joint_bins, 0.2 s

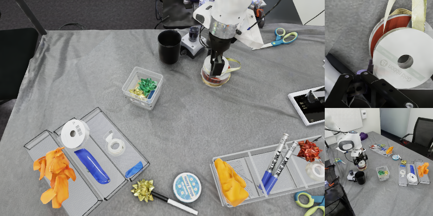R joints -21 20 5 -143 -8 163 81, 447 -121 57, -1 0 -100, 100 0 -1, 81. Camera 908 -279 634, -46 -2 -89, 0 100 -2

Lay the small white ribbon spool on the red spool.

128 128 128 128 128 128 128 116
